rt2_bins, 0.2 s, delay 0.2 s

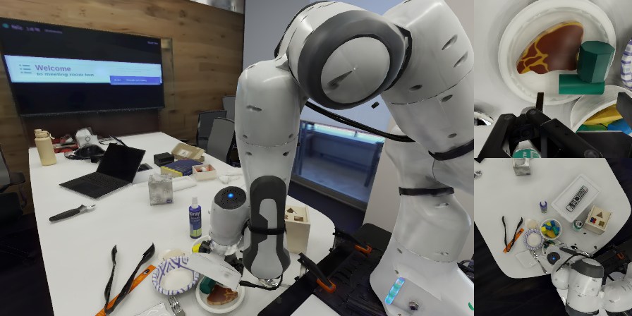R 415 222 68, 30 -14 -94, 85 49 20, 81. Camera -34 567 641, 71 -63 -33, -66 -75 3

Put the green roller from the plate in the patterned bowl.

0 128 128 128 128 128 128 20
